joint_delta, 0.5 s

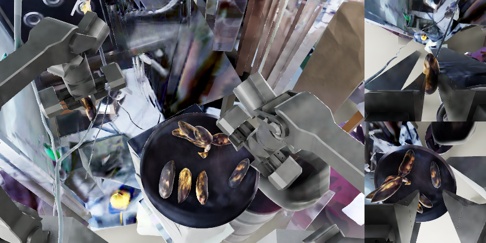R joints 35 76 59 -62 -4 79, 199 -154 123, 11 16 -98, -68 -71 -19, 39. L joints -19 101 83 -71 -4 -51, 309 216 120, 3 6 -100, 53 -85 -4, 17. Camera -81 -28 810, 46 3 -89, 6 -100 0

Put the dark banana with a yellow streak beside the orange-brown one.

R493501434561495445501 L500500500500500500499
